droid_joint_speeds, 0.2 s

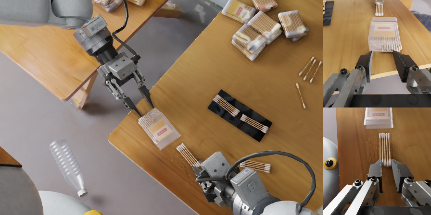R joints -48 30 -15 94 22 -6 -45, 375 -161 17, 16 69 -70, 97 -23 0, 19. L joints 12 -51 58 -67 -40 -22 54, 408 26 8, -17 -86 -49, -98 19 0, 36. Camera 126 -257 974, 30 24 -92, 63 -77 0

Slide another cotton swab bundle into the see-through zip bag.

[0.04, 0.05, -0.02, 0.00, -0.02, -0.05, 0.00, 0.87, 0.00, 0.00, 0.00, 0.00, 0.00, 0.00, 0.00, 0.63]
